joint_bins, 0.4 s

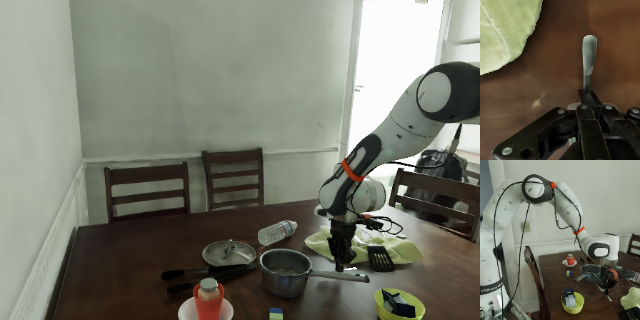R joints -39 37 2 -110 -1 146 -88, 485 -368 30, -3 2 -100, -79 61 3, 6. Camera 185 565 578, 60 -77 -22, -79 -62 3

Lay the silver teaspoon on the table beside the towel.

128 128 128 127 128 128 128 1
